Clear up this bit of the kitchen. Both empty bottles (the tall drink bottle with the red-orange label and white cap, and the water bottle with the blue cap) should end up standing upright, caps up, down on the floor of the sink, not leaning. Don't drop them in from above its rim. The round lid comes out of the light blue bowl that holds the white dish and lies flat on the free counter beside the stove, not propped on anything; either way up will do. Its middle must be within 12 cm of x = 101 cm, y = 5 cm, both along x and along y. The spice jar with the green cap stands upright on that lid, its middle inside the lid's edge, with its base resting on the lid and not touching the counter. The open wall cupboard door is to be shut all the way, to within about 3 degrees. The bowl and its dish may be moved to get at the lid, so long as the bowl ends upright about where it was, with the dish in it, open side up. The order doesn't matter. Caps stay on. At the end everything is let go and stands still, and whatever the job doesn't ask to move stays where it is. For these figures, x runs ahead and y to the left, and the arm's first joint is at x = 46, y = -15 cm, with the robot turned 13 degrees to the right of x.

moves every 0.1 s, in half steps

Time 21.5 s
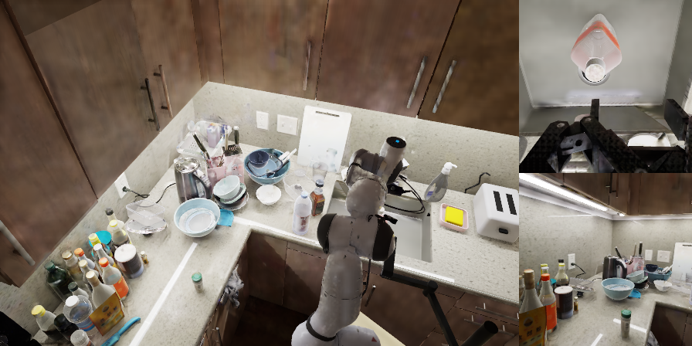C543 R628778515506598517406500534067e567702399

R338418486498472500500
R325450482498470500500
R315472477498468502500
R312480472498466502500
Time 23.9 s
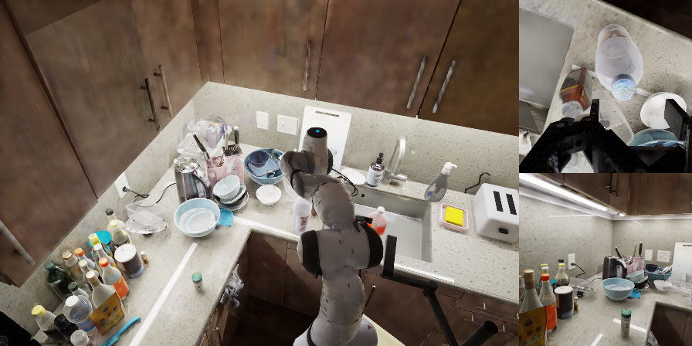C543 R549767511499599517400500497067e551690381

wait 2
R501522504
R501542508
R503566510
R504580515
R502570514
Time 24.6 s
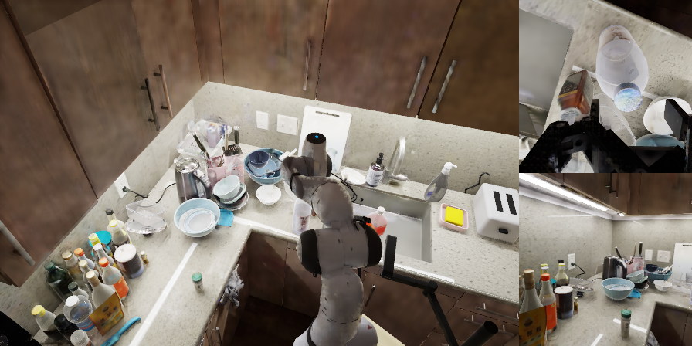C543 R550775511500599517400500497067e551691382

R500554514
R498534512
R499520510
R497512508502500502484
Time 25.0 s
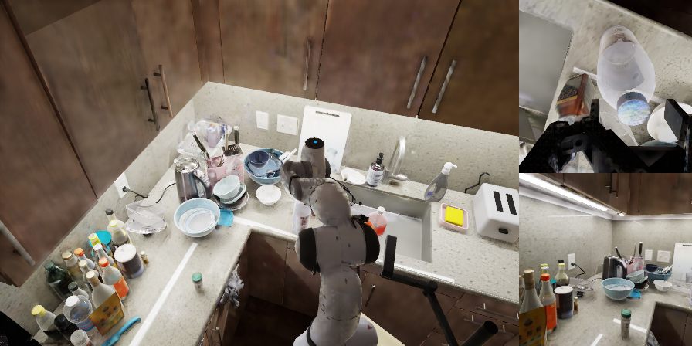C543 R550780512501599517400501497065e550692384

R497508508502500502484
R497506508500500502486
R497504506500500502495
R497504506
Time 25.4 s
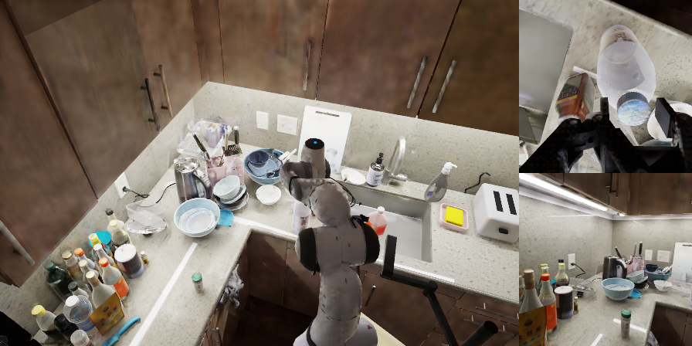C543 R550780512501598517400501497050e550692384

R497504506
R497504506
R497504506
R497502506
R499500506
R499498504
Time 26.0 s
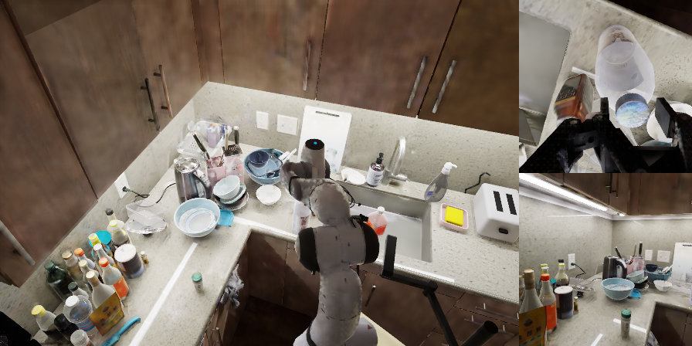C543 R550781513500599517400500497050e550692384

R501498504500498500460
R501498504500498500460
R501498504500498500460
R502498502500498500462
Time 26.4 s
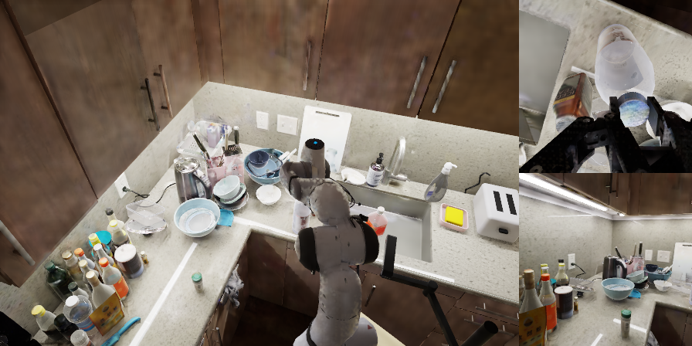C543 R549781513500598517400500497033e550692384

R502500502500500500468
R502500500500500500468
R502500500500500500468
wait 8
R500476498
R502452500
R537434493498506500490
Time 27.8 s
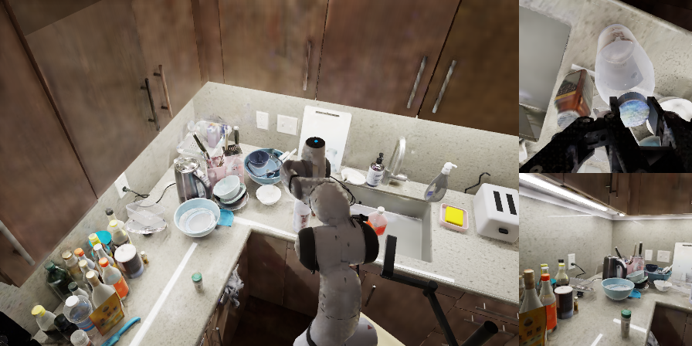C543 R550778514500598518400500497032e551692385

R575422486498510500490
R625440475498516500490
R658460467498522500490
R675480478496524501490
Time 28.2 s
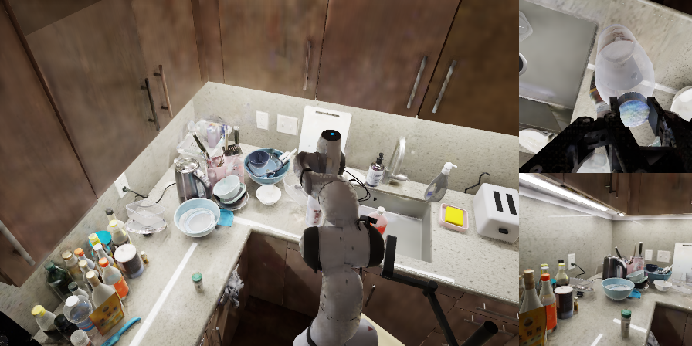C543 R568770514502598519400501506032e554692384

R675492492496524501490
R664498527498520502490
R655500562498518502490
R641520588496516499490
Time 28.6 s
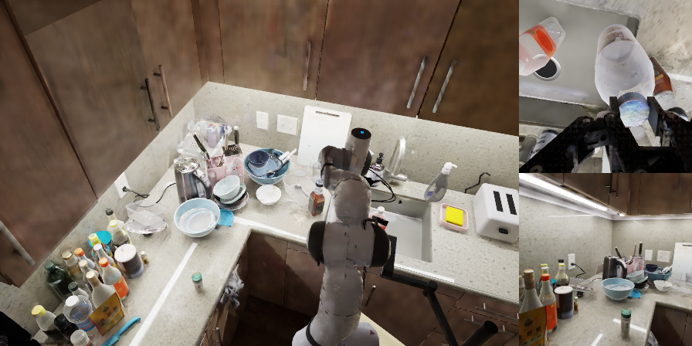C543 R592769514502598519401499516032e558693387

R633540605496514499490
R600582593494510497490
R572616575494508497490
R538638548496504497490
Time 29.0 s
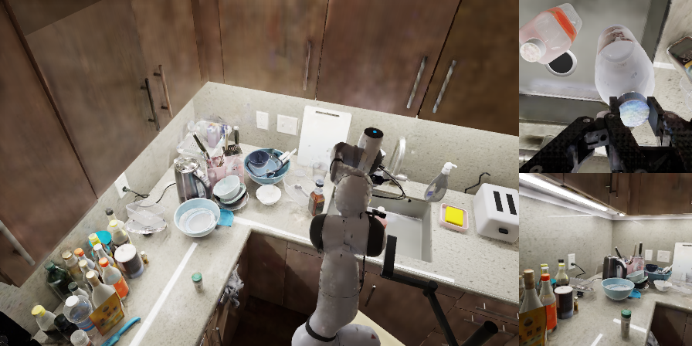C543 R610781526503599517403500522032e563705404

R516642530
R505638519
R499636508
R498628500
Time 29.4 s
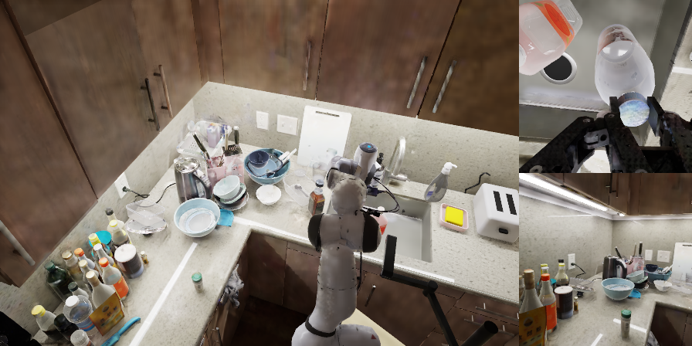C543 R612803530505599516403501523032e563713411

R497620495
R497592494
R495568493
R495540493
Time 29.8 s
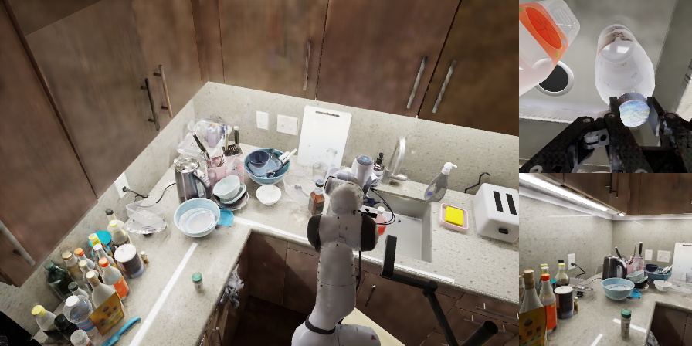C543 R612818530505599516403502523032e563718415

R495524495
R493510495
R493504495
R493502493
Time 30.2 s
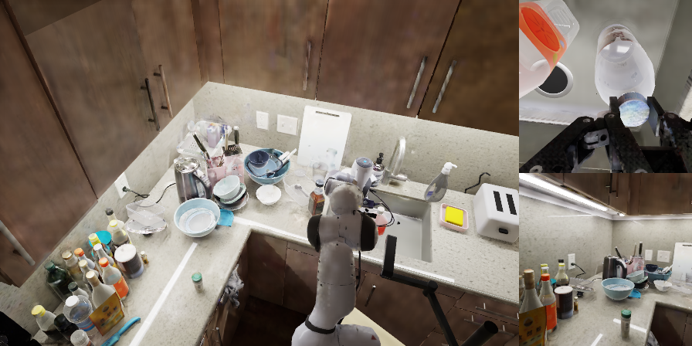C543 R612820530505599516403502523032e563719416

R493502493
R493502493
R493502491
R493502491
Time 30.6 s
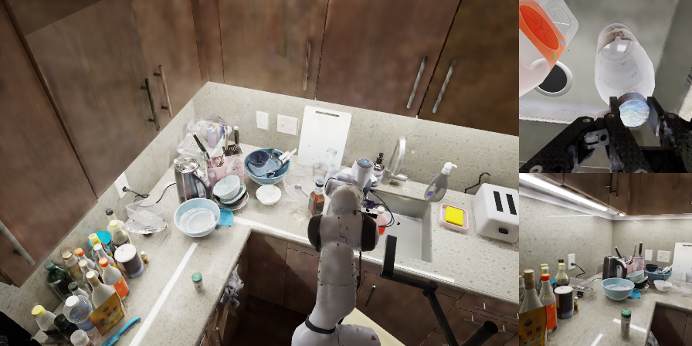C543 R612820530505598517403501523032e564719415

R491502491
R493502491
R495500493
R497500495
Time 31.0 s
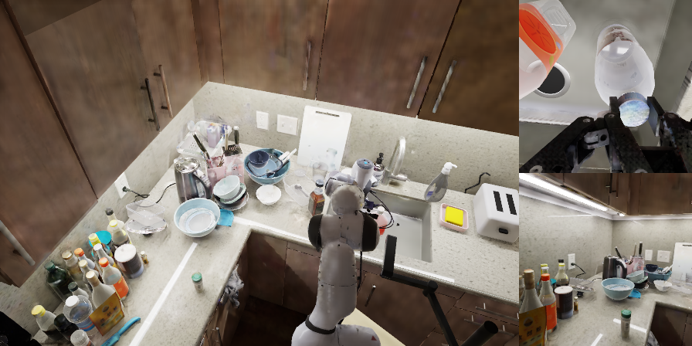C543 R611820529504598518403500523032e564718415

hold
hold
hold
hold
R502500498498500500528
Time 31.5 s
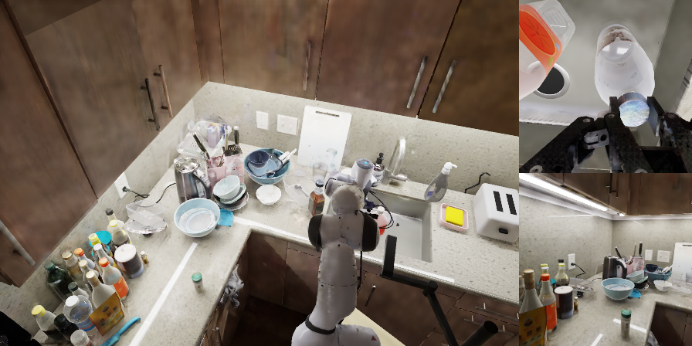C543 R611820529504598518403500523032e564718415

R502500498498500500528
R502500498498500500528
R502498500498500500521
R504496503500500500512
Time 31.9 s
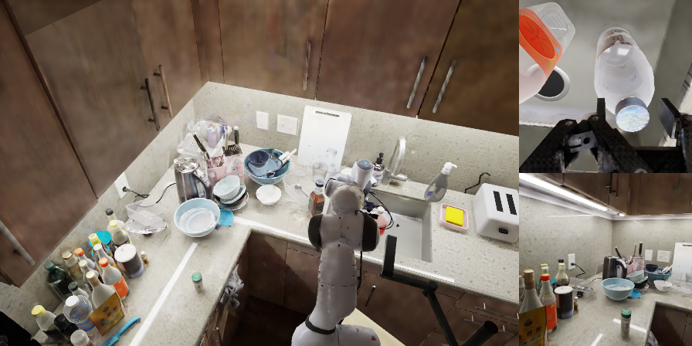C543 R611820528504599517403500523058e564718415

R503494505
R503494505
R503494505
R503494505
R503496505
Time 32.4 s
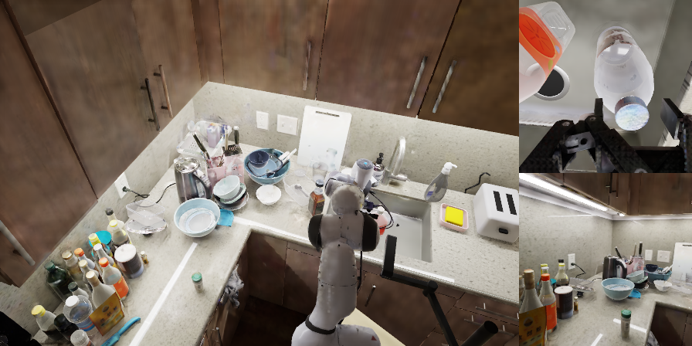C543 R611820529504599517403500523060e564718415

R504496503
hold
hold
R498480498
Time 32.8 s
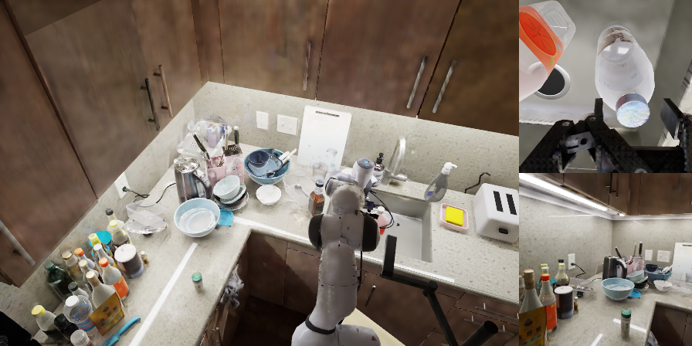C543 R611819529504598517403499523060e564718415

R492458497
R485418492
R480384485
R461354478
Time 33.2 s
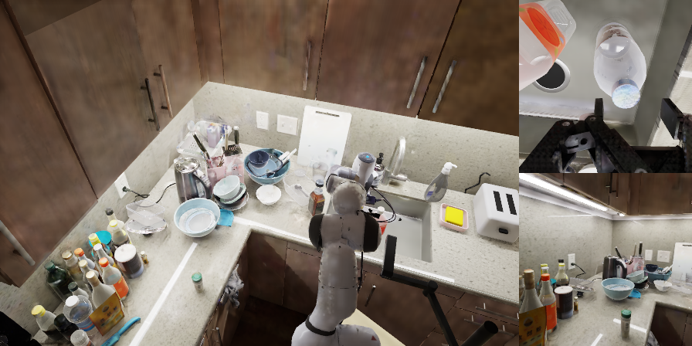C543 R611812529503598517402499522060e564715412

R445340472498500498500
R412350468500496498467
R388366462500494500467
R360406459500490500470
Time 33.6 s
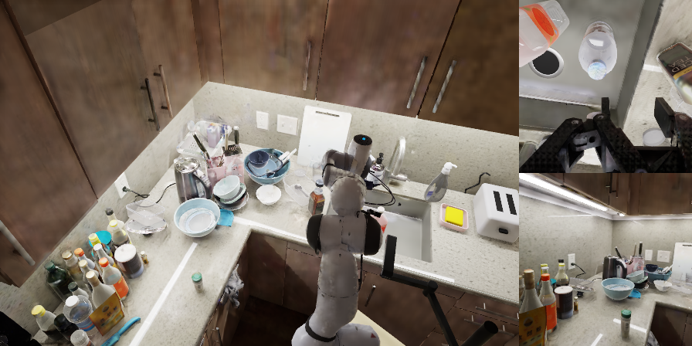C543 R601787527503598518402500518048e560705404

R343438452500486500479
R331472448500482500488
R324494447500480500500
R321504449502480500500
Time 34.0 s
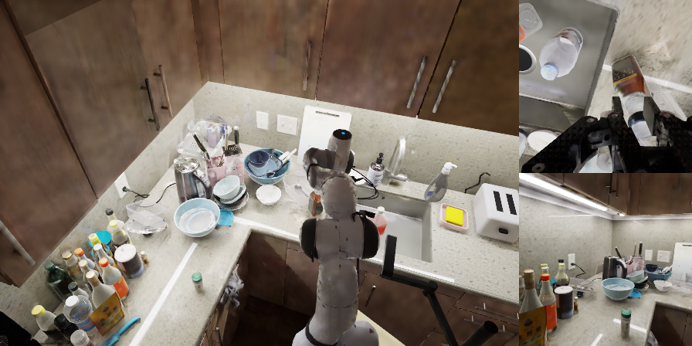C543 R574778522501599517400500505027e554697394

R323506451504480501500
R324508456506480501500
R326508460506480501500
R327512464506480501500
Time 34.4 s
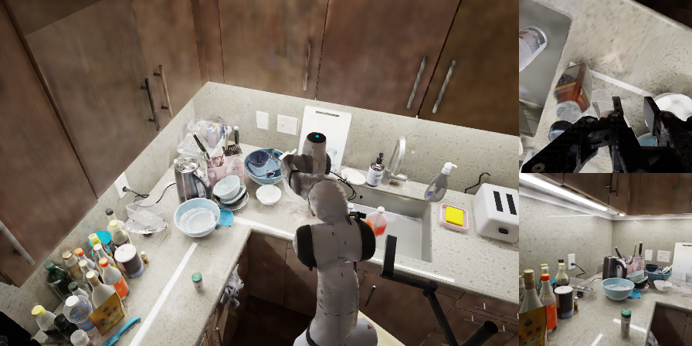C543 R547778517498599517400499492027e549694388

R328516470506478501500
R329522478506478501500
R329526484506478501500
R329532493506478501500
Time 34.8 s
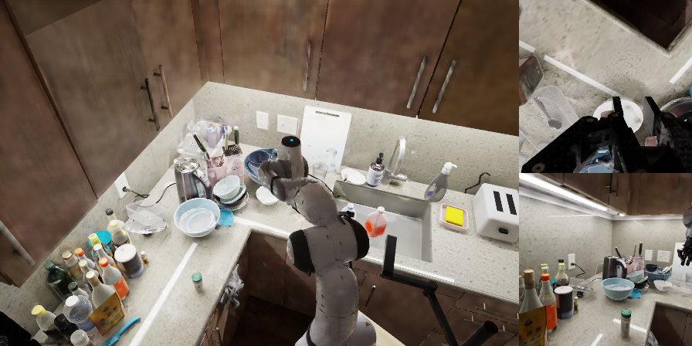C543 R521779513495598517402499478027e544694386

R330540501506478501500
R331550513506476499500
R331556525506476499500
R329560537506476499500
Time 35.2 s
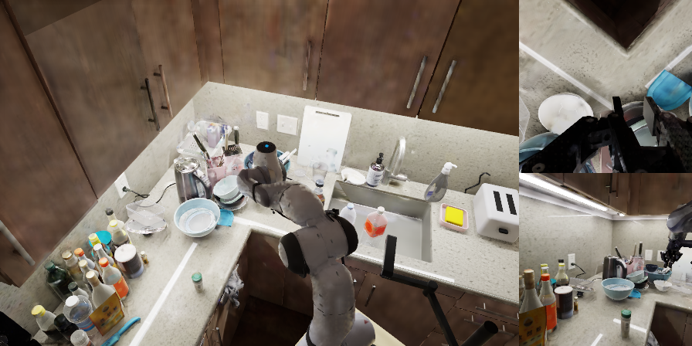C543 R496784511492598517407499464027e538697389

R328562545506476501500
R328564549506474501500
R325566553508474501500
R327570553508474501500
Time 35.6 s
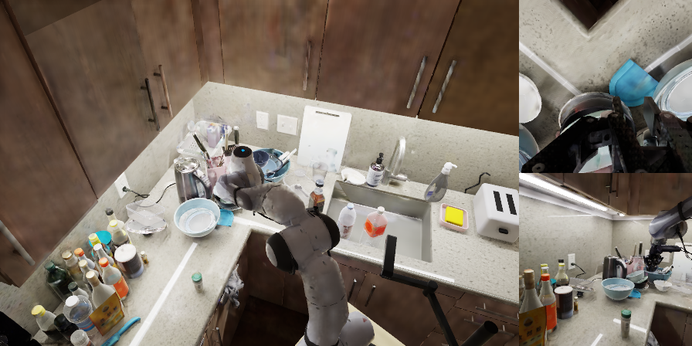C543 R471792514489598517412499452027e529705397

R327574551506474501500
R348580548506480499500
R369582544504486499500
R402572537502492498500
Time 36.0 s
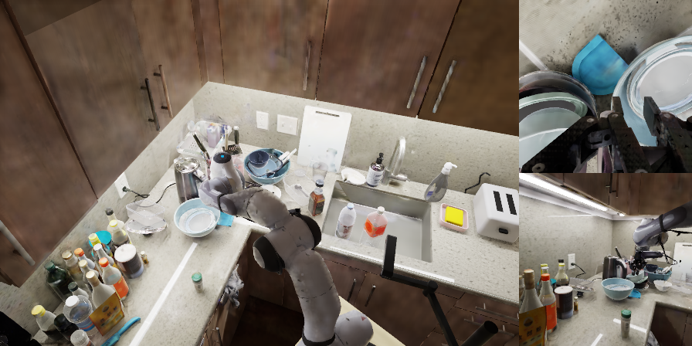C543 R451802518487598517418499443027e520717405

R427560532
R454538526
R471522520
R480512513
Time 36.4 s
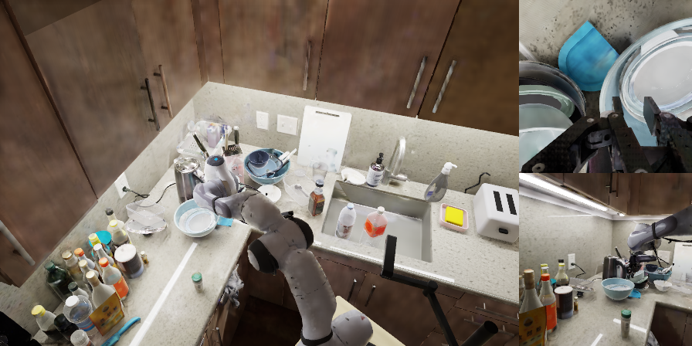C543 R445807520487598517419500442027e516725408

R485508508
R487508504
R487510504
R488512502
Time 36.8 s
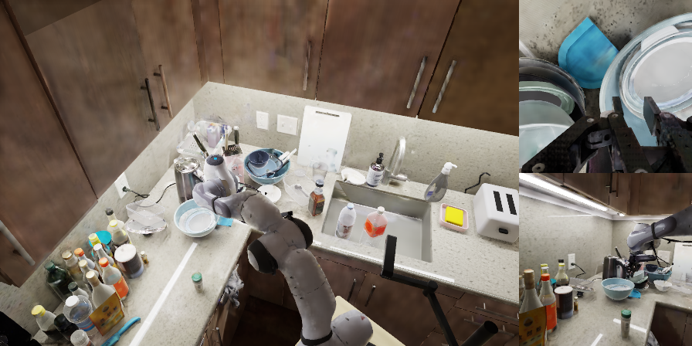C543 R445807521487598518419500442027e516727409

R490510501
R492506499
R496502499
hold
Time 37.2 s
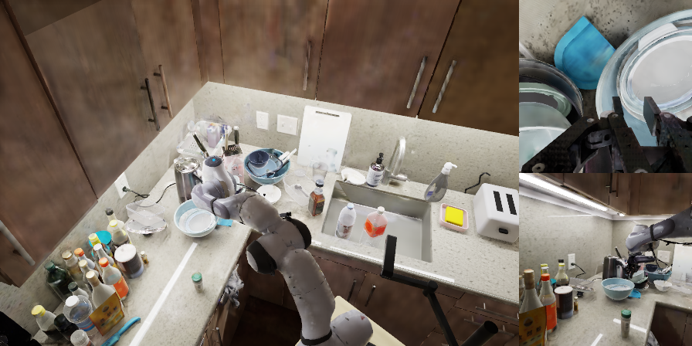C543 R443808521488598518418500443027e515728409

R502496500
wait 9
R500520502
R495542507
R492566511
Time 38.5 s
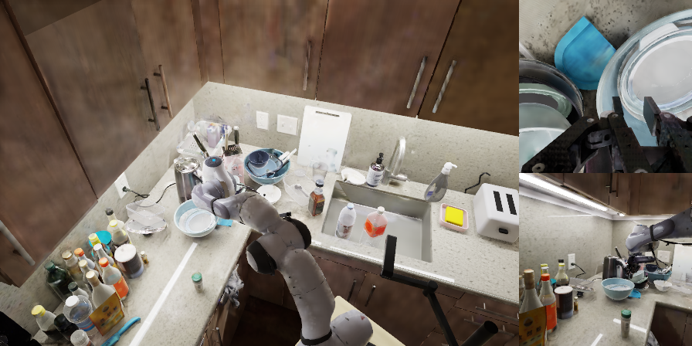C543 R443809521488598518418500443027e515728410

R488584516
R485582522
R483574524
R483550524
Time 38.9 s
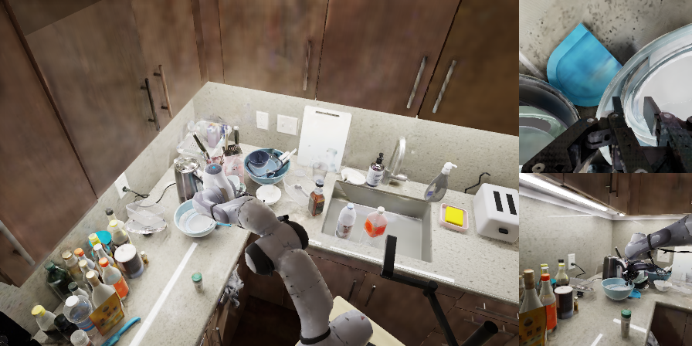C543 R443821522489598516418500443027e513734412

R483532522505500505500
R485520520
R488516516
R490514515
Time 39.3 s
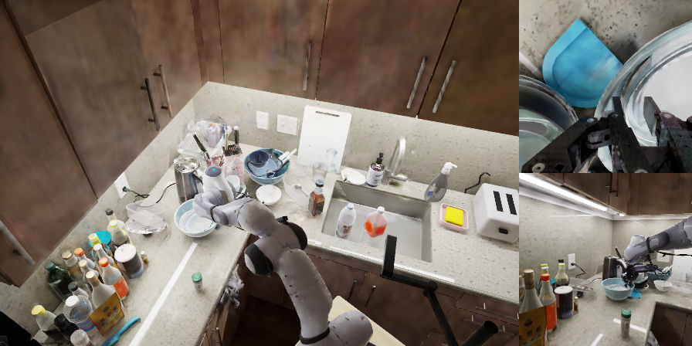C543 R442823523488598517418500443027e513736413

R490512513
R490512513
R492510513
R492510513
R492510511
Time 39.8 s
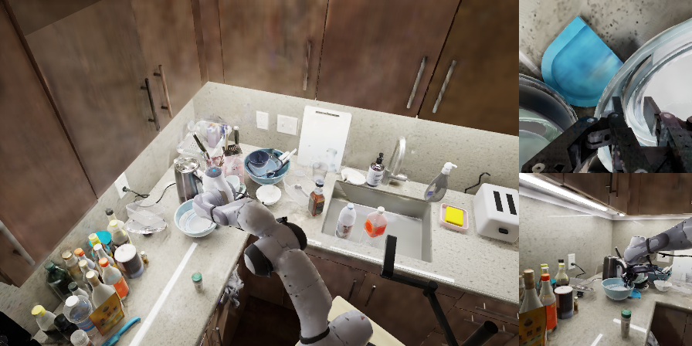C543 R442824524488598518418500443027e513737413

R495506507
R495502505
R498500502
hold
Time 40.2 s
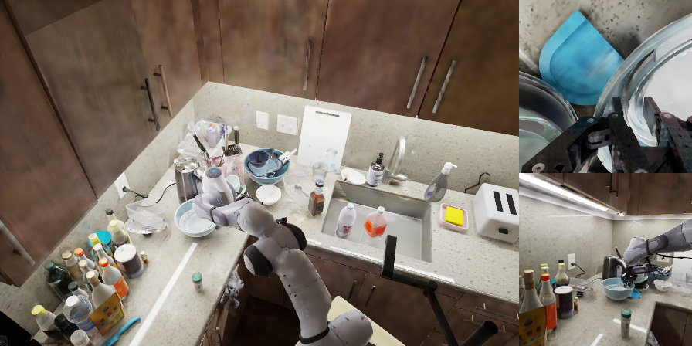C543 R441825525487597519418500443027e512739413

hold
hold
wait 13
R500498498498500500473
R500498498498500500473
